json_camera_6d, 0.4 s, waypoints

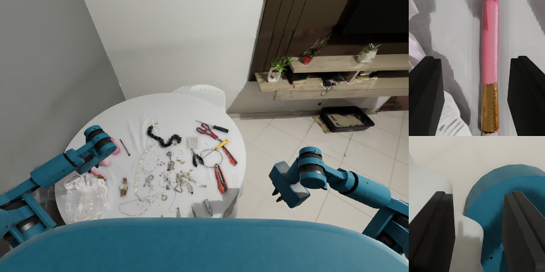R 300 248 725, 0 65 76, 34 71 -61, 21. L -521 149 823, -46 55 70, 47 -52 71, 30. Base. Head 0 50. Camera 803, 1 -64 -76
{"right": {"position": [0.300, 0.248, 0.725], "rotation": [0.941, -0.258, 0.219, 0.338, 0.712, -0.615], "gripper": 0.021}, "left": {"position": [-0.521, 0.149, 0.823], "rotation": [-0.752, -0.659, 0.022, 0.474, -0.517, 0.713], "gripper": 0.030}, "base": [0.000, 0.000, 0.000], "head": [0.000, 0.873]}

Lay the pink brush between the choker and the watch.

{"right": {"position": [0.300, 0.248, 0.726], "rotation": [0.941, -0.259, 0.218, 0.339, 0.712, -0.615], "gripper": 0.020}, "left": {"position": [-0.511, 0.188, 0.861], "rotation": [-0.745, -0.666, 0.037, 0.493, -0.512, 0.703], "gripper": 0.022}, "base": [0.000, 0.000, 0.000], "head": [0.000, 0.870]}
